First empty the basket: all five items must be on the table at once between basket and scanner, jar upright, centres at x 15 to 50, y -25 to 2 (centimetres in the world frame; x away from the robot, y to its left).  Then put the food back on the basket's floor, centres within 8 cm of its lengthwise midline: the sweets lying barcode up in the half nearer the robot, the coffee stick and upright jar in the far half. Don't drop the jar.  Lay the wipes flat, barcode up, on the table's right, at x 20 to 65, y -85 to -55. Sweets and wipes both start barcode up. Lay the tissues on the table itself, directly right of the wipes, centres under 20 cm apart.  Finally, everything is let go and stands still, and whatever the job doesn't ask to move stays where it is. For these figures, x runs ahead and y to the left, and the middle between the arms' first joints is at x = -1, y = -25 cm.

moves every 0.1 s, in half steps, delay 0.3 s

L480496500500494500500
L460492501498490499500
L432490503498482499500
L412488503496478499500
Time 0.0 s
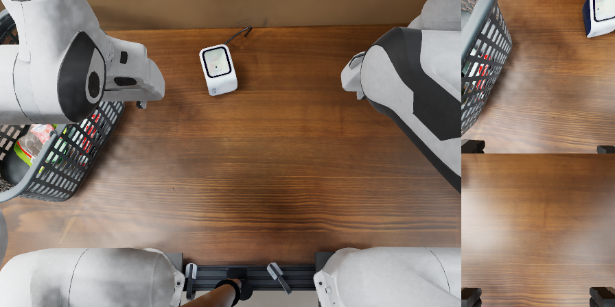C570 R577640335498600500600502500078e577554220 L449640330499600498600501503079e452553216

L407488503496478499500
L404492503493476500500
L403496505491474499500
L400498505490472500500
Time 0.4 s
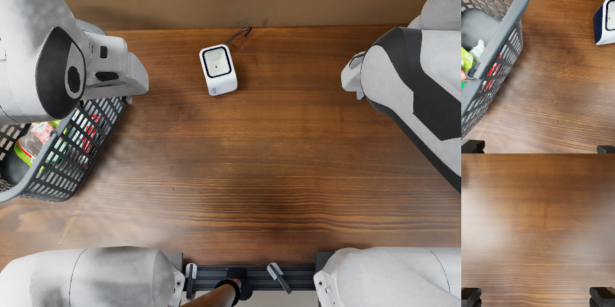C570 R577640335498600500600502500078e577554220 L441639331501600499599499512079e453553217

L399502507488472499500
L398506508488470499500
L400510510488468499500
L401522511488466499500
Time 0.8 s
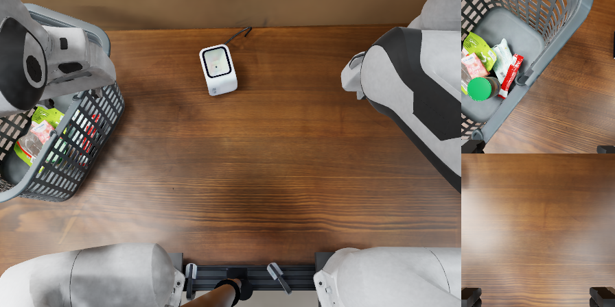C570 R577640335498600500600502500078e577554220 L427637332502600500597498526079e454552220

L402530514488464499500
L405538513490466500500
L409552511490464500500
L413564509492460501500
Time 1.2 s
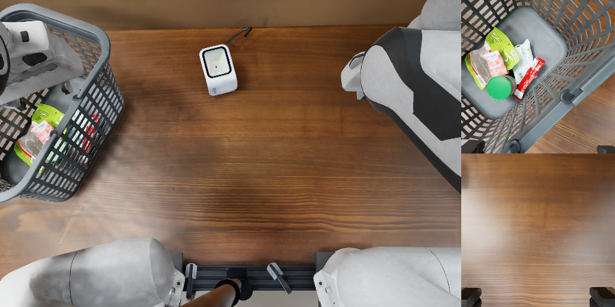C570 R577640335498600500600502500078e577554220 L413638332504600498591497541079e453549228

L429560506492466501500
L442564503492468501500
L450560501493470500500
L458558500494472501500
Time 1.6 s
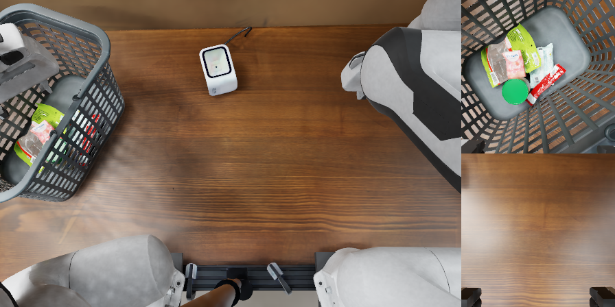C570 R577640335498600500600502500078e577554220 L402643333506600496584497554079e451547236

L464552499496474499500
L474538501497482500500
L479532502498484499500
L483528503498486499500
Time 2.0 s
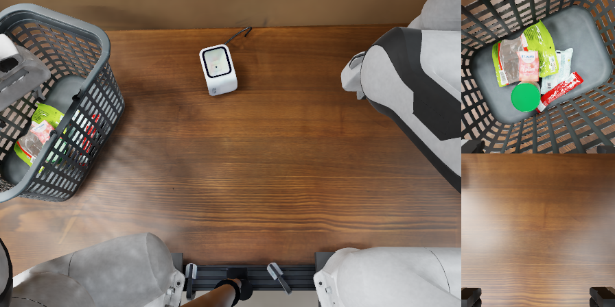C570 R577640335498600500600502500078e577554220 L394652332506600494574500567079e447547245

L484526501500486497500
L486526502500488497500
L486526502500488497500
L487526501501488498500
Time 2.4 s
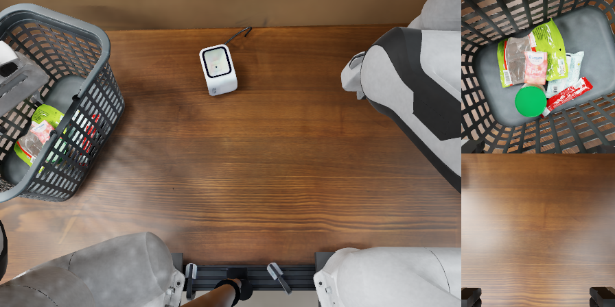C570 R577640335498600500600502500078e577554220 L391657331507600493570501571079e446547249

L487526501500488500500
L490522500500490500500
L494516501500492497500
L496512502500494497500
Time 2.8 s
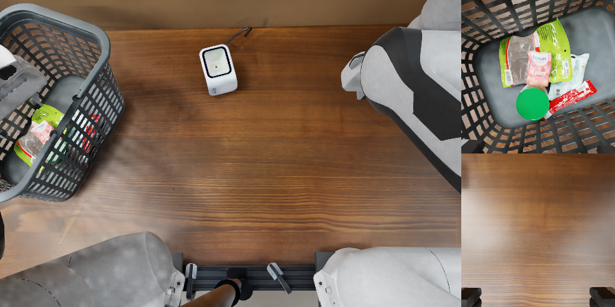C570 R577640335498600500600502500078e577554220 L389659331507599493567500574079e445547251

L498510503501494498500
L498508503
L498508503
L496508502
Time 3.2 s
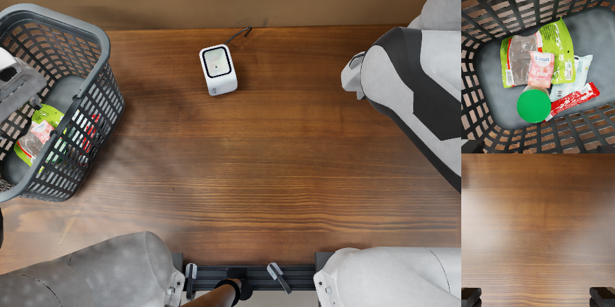C570 R577640335498600500600502500078e577554220 L389661331507599493566501575079e444547252

L497506500
L499504502
hold
hold
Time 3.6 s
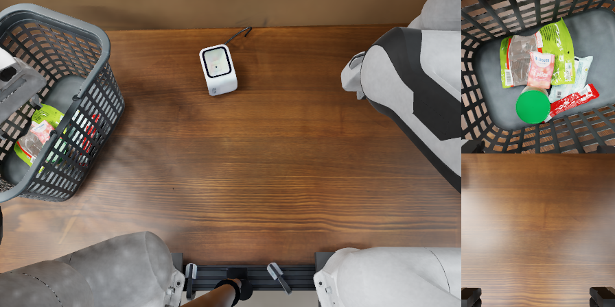C570 R577640335498600500600502500078e577554220 L389661331508599493565500576079e444547253

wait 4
L501518498497506498500
L501538496493510495500
L500566493489518492500
L499588492487524488500
L497588493487524488500
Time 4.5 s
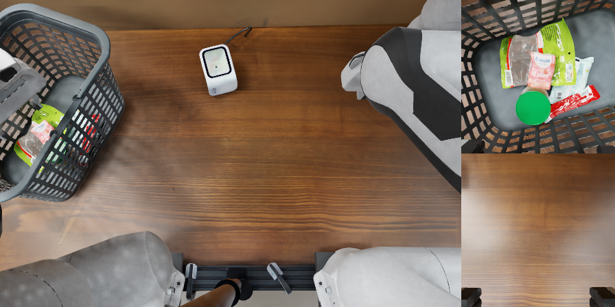C570 R577640335498600500600502500078e577554220 L388662331508599493564500577079e443547253

L493592495487526488500
L492594497485528487500
L494588498488528486500
L493586500488526486500
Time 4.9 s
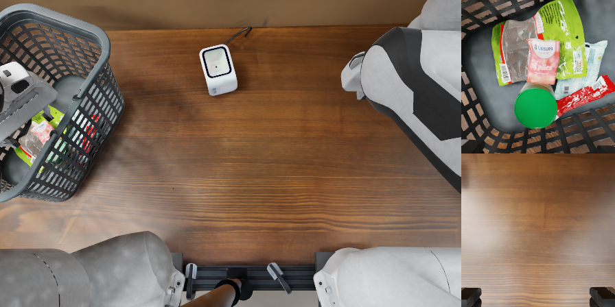C570 R577640335498600500600502500078e577554220 L389673329512598486570502572079e440548263

L494576501489524487500
L495558504491520491500
L497536505496516495500
L499518509500512497500
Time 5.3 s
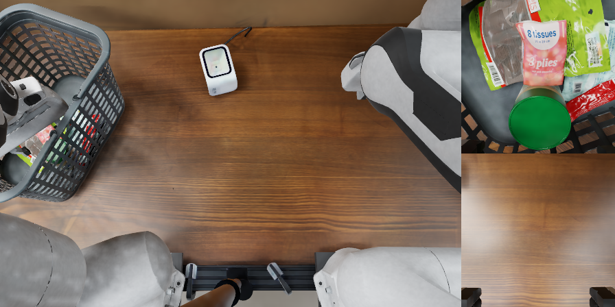C570 R577640335498600500600502500078e577554220 L389686327517596477577502564079e435552275

L503512507502508497500
L506514502502506497500
L508520499502506497500
L510526497502508497500
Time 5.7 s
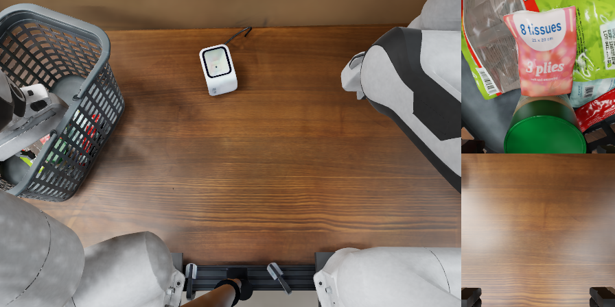C570 R577640335498600500600502500078e577554220 L388692327517595473580502560079e433555281

L511528495501508498500
L512528494501506498500
L512522494502506497500
L513520492502506497500
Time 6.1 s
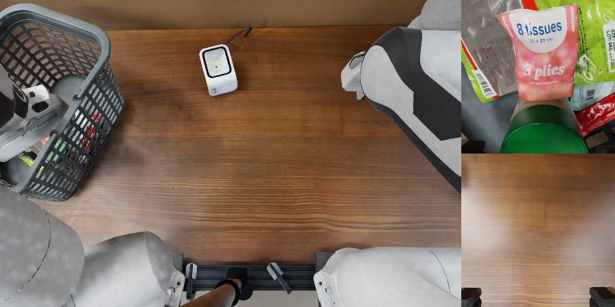C570 R577640335498600500600502500078e577554220 L388694327517595473580502560079e432556283

L511520491502506497500
L511518491504506498500
L510514493504506498500
L510510493502506497500
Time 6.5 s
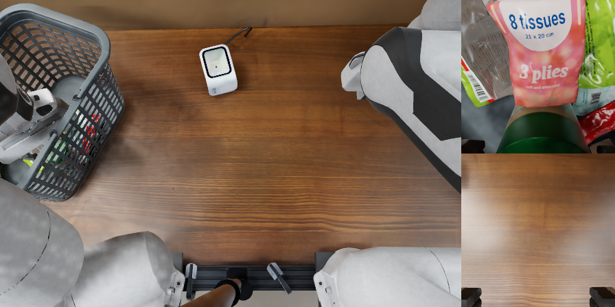C570 R577640335498600500600502500078e577554220 L388697327517595473580502560079e432557285

L511504495502506497500
L511502495502506497500
L510502497504506498495
L508502496504506498495
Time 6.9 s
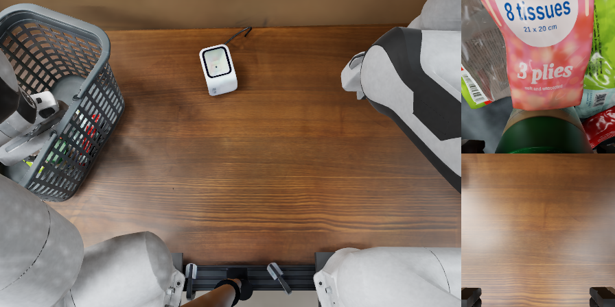C570 R577640335498600500600502500078e577554220 L389699326517595473580502560079e431558286

L508502496502506497491
L505500496501504498491
L502498497501502498491
L502498497500500500491
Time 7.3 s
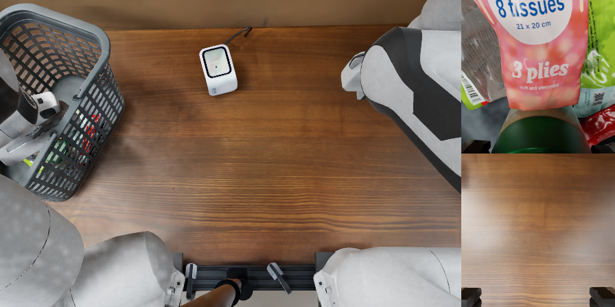C570 R577640335498600500600502500078e577554220 L389699326517595473581502559069e431558286

L502498497500500500495
L502498497500500500495
L502498497500500500495
L502498497500500500506
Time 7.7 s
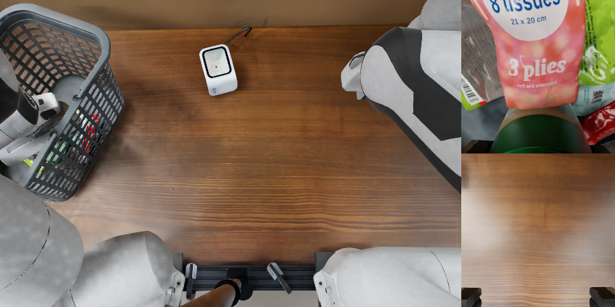C570 R577640335498600500600502500078e577554220 L390700326518595473582501558065e431558286

hold
hold
hold
hold
hold
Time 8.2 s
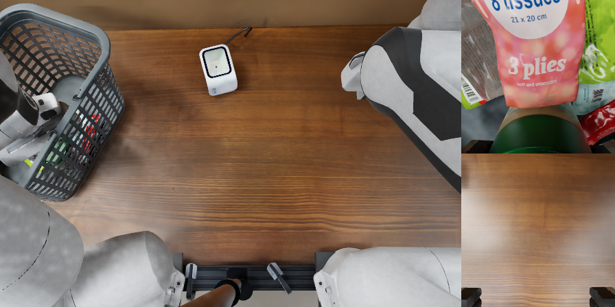C570 R577640335498600500600502500078e577554220 L390700326518595474582501558065e431558286

hold
L499478502
L499458502
L499436504
L499418504
L500396514
L498380523
L500360537496496502500
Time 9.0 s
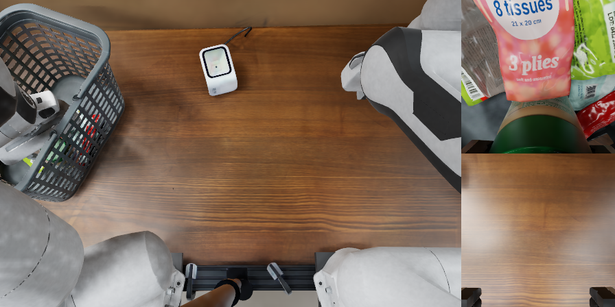C570 R577640335498600500600502500078e577554220 L390697326518595475582500558065e432557284

L503348551495496504500
L508342557494496505500
L513340561492496504500
L523344561492496504500
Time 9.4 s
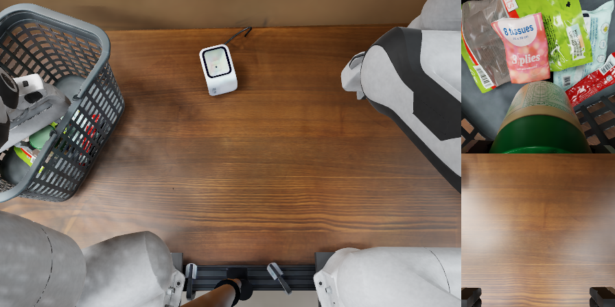C570 R577640335498600500600502500078e577554220 L391681330519595476582498557065e436552274

L528346557492496504500
L541352553491496506500
L550356550491496506500
L569364544491500506500
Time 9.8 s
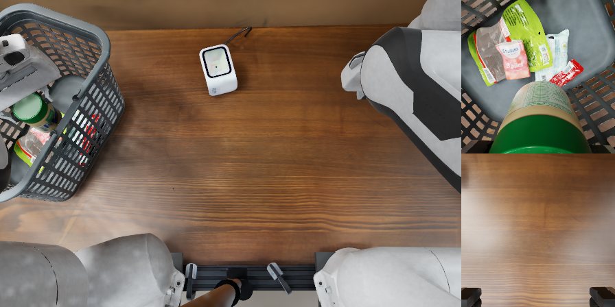C570 R577640335498600500600502500078e577554220 L394659339520595477582497557065e441548264

L585374539492502504500
L592400526492506504500
L593426515492506504500
L591444506493506503500
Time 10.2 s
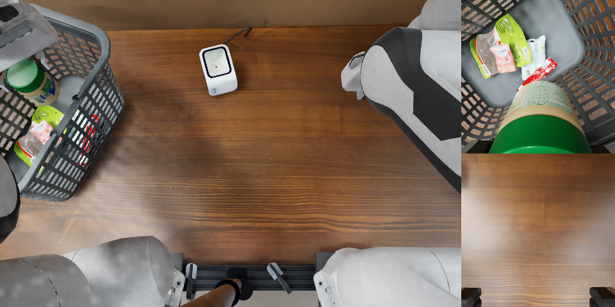C570 R577640335498600500600502500078e577554220 L401641346519595477582497557065e444547259

L563462501493502503500
L566476498494502501500
L573486493494504501500
L590494491494506501500
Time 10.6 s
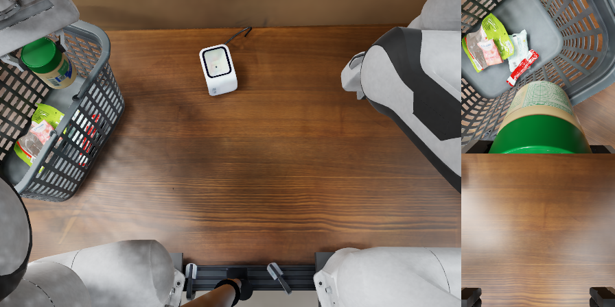C570 R577640335498600500600502500078e577554220 L417629349516595475586499550065e448547254

L576494490494504501500
L577502491496502499500
L578510494497502500500
L585520494497502500500
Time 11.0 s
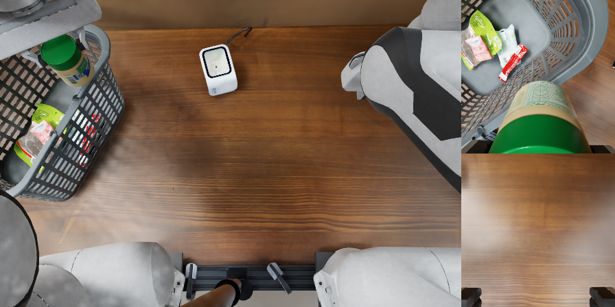C570 R577640335498600500600502500078e577554220 L425628350514595473589500546065e449546252

L567516499
L569524503
L569532507
L577540509502496501500
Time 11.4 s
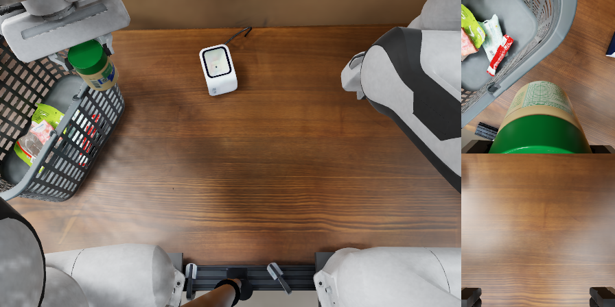C570 R577640335498600500600502500078e577554220 L439631349513595471591500541065e451546251

L563532508
L563538511
L564544516499496502500
L572554519
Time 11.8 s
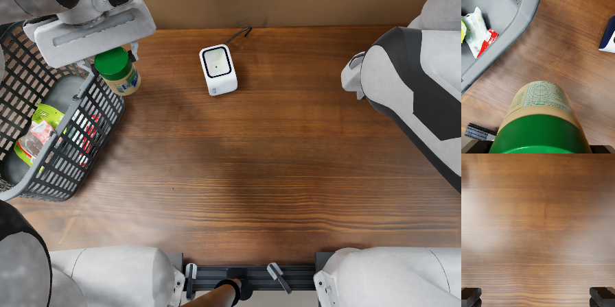C570 R577640335498600500600502500078e577554220 L449636349512595471592500540065e452546251

L558546519
L559550520497496500500
L561554521
L570562523500496500500
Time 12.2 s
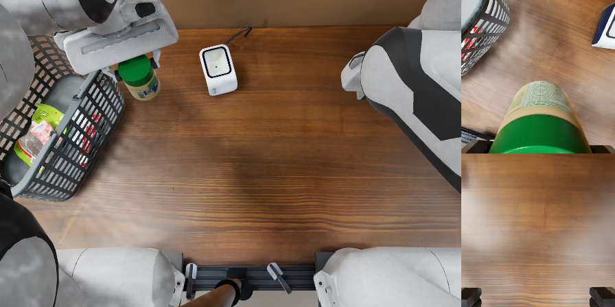C570 R577640335498600500600502500078e577554220 L458642349512595471592500539065e452546253

L557550521
L559554520
L560558523497496500500
L569566524
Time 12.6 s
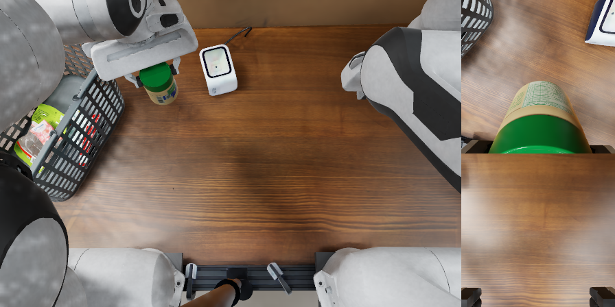C570 R577640335498600500600502500078e577554220 L466650350512595471593500538065e453547258

L555554522
L558558522
L560562526499496502500
L566568528
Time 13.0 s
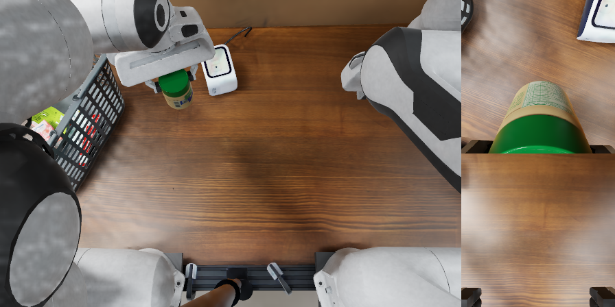C570 R577640335498600500600502500078e577554220 L474658352512595471593500537065e454548264

L556556525
L559560525
L561564529497496500500
L569572534
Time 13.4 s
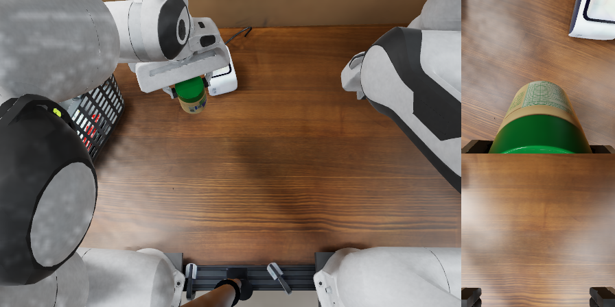C570 R577640335498600500600502500078e577554220 L481667353511595472593500536065e456549271

L558558532
L562564534
L563568535497496500500
L568576536
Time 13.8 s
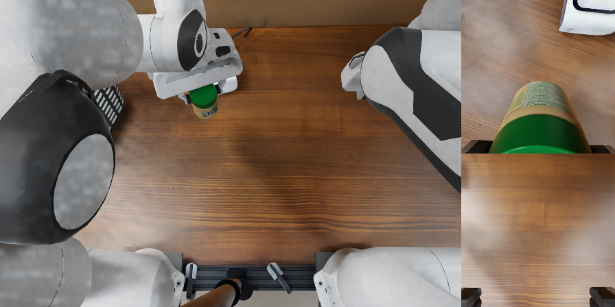C570 R577640335498600500600502500078e577554220 L487676354510595472594500535065e458552278

L557562533
L554568531496496502500
L548568532
L542564530
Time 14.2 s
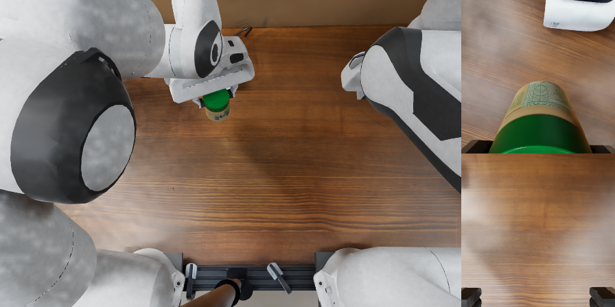C570 R577640335498600500600502500078e577554220 L493684355511595472594500534065e460555285

L536562526
L530556524
L524550522
L519538521
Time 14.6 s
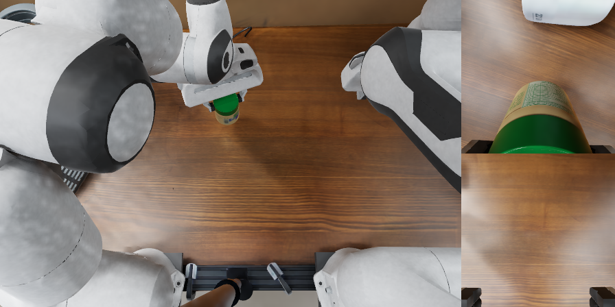C570 R577640335498600500600502500078e577554220 L499692357511595471594500534065e462560293

L517534522
L515530520
L513530519
L513530519
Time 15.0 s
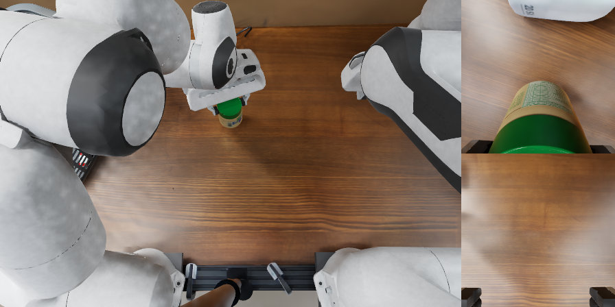C570 R577640335498600500600502500078e577554220 L501699357511595470594499534065e464564298

L513532516
L513532516
L513528516
L512522518
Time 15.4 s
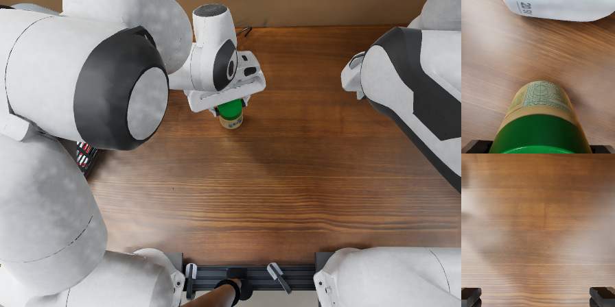C570 R577640335498600500600502500078e577554220 L502701358512595470594499535065e464565300

L512516518
L510512517
L510512517
L510512517
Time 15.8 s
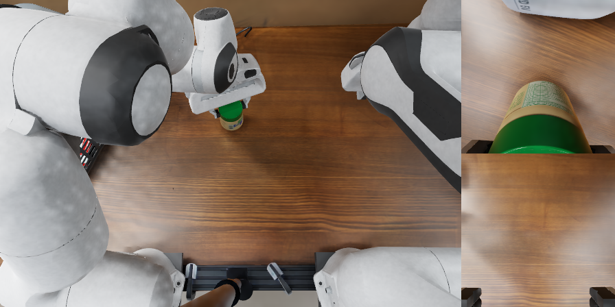C570 R577640335498600500600502500078e577554220 L502704358512595470594499535065e464566301

L507512515
L502510511
L498506506
L496502502
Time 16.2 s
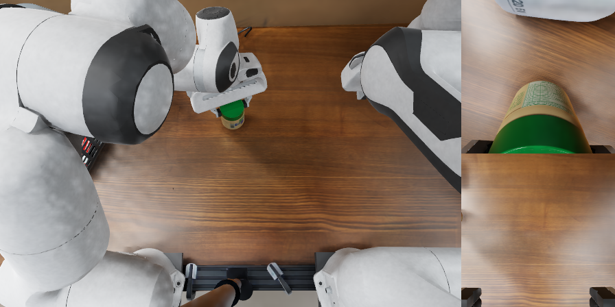C570 R577640335498600500600502500078e577554220 L503704359512595471593500535065e465567302

L496498499
L497496498
L498496496
L500496497
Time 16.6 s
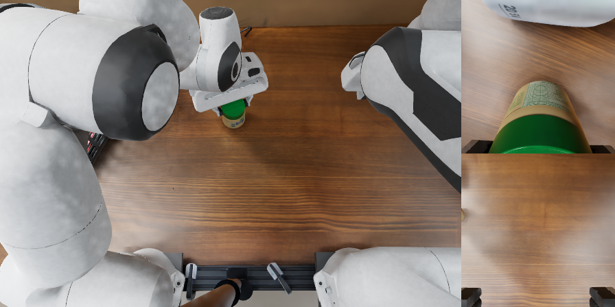C570 R577640335498600500600502500078e577554220 L503706360510595471593501536065e466569304

L501494496
L500494497
L500496497
L500496497
L500494497
L500494497
L498494499
L498496499
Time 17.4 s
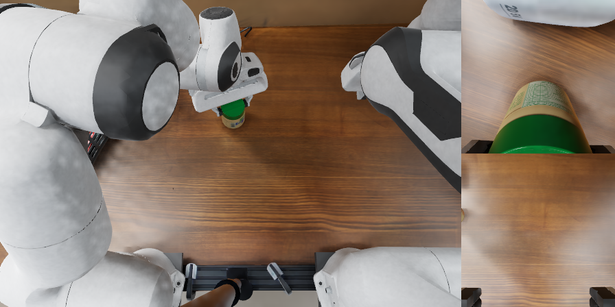C570 R577640335498600500600502500078e577554220 L503706360510595470593501536065e466569304

hold
hold
hold
hold
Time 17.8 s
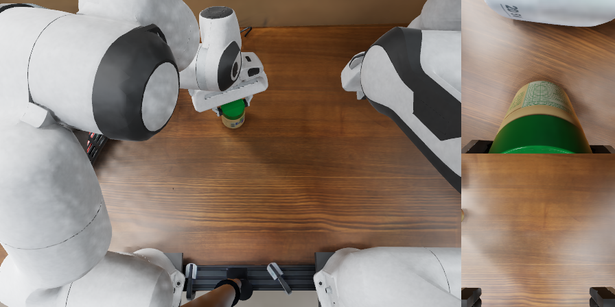C570 R577640335498600500600502500078e577554220 L503705360510595470593501536065e466569304

hold
L500500497500502500514
L500500497500502500513
L500500497500502500510
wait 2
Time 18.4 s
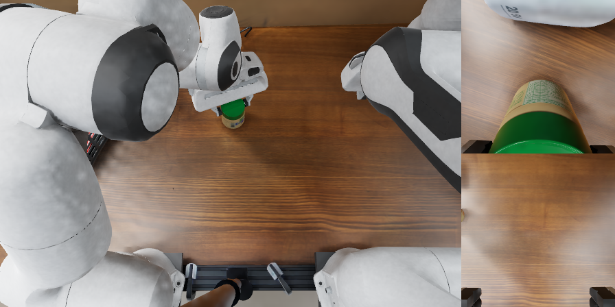C570 R577640335498600500600502500078e577554220 L503705360510595470593501536073e466568303

L500502497
L497482505
L495460511
L471426509501498498500
L448400507503496500500
L417386495504494501500
L399382480504494501500
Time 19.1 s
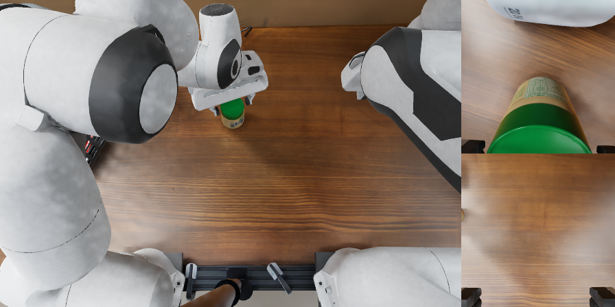C570 R577640335498600500600502500078e577554220 L503703360510595470594502535078e465567301

L388386467504494501500
L386390460504494501500
L384394459507494500500
L386396460507494500500
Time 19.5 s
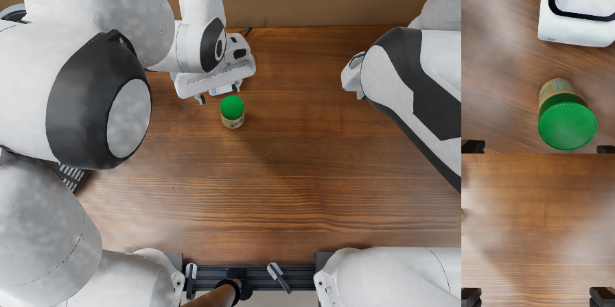C570 R577640335498600500600502500078e577554220 L492687361509595471592503538078e461559291

L383398461509492501500
L385400462509492501500
L381404464509492501500
L380408466509492501500
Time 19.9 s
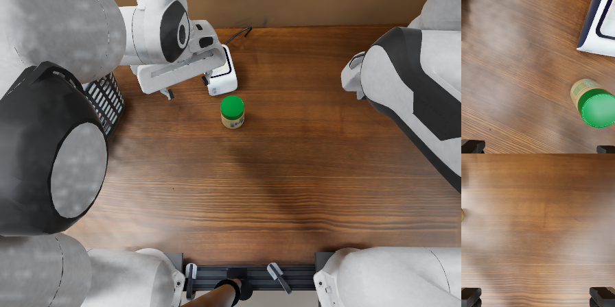C570 R577640335498600500600502500078e577554220 L475671357509596473590503543078e455551275

L390422471506494502500
L403436475506494502500
L413448480506494502500
L443466487
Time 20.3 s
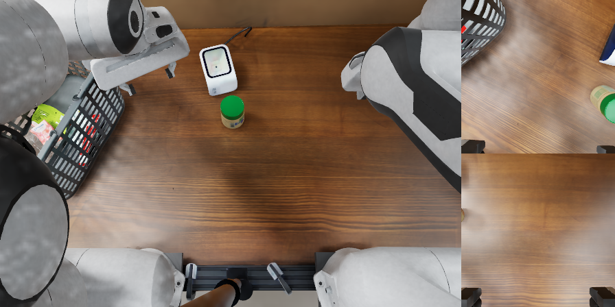C570 R577640335498600500600502500078e577554220 L457657352509597477588503548078e452547260

L441472490504498501500
L433472491504498501500
L418468491506496502500
L434474492
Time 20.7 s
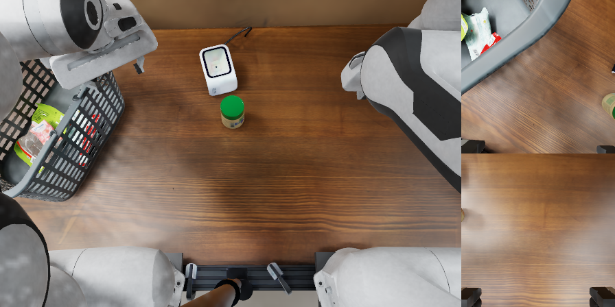C570 R577640335498600500600502500078e577554220 L444649349509598480585503552078e451546252

L429478496506498499500
L424482497504498501500
L412484499504496501500
L430486502
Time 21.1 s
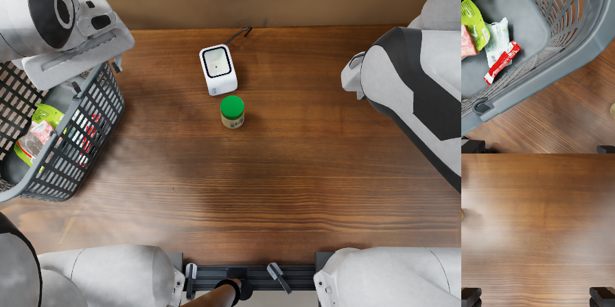C570 R577640335498600500600502500078e577554220 L434645347508598482584503555078e450546248

L425496505504496501500
L421504508506498502500
L409514507506496502500
L426514514506498502500
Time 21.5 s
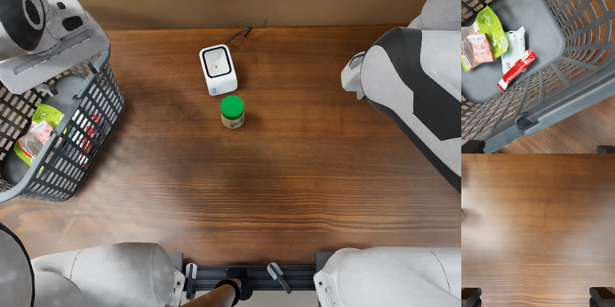C570 R577640335498600500600502500078e577554220 L423644345508598484582503558078e449546247

L425530515506498502500
L423544519507496505500
L414556517507496505500
L430548516505498503500
